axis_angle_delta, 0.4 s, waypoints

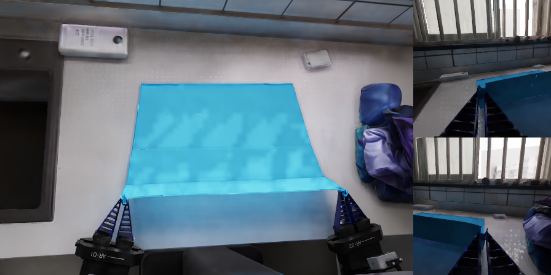R 170 -225 76, 94 27 23, 26 -96 6, 10. L 168 245 75, 94 -25 23, -24 -97 -6, 11. Camera 154 200 724, 22 -18 -96, -4 -98 18

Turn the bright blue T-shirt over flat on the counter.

right position: 0.0 0.0 0.0; rotation: 0.01 -0.96 0.29 0.1; gripper: 2.6
left position: 0.0 0.0 0.0; rotation: -0.40 -0.87 -0.30 0.1; gripper: 2.6
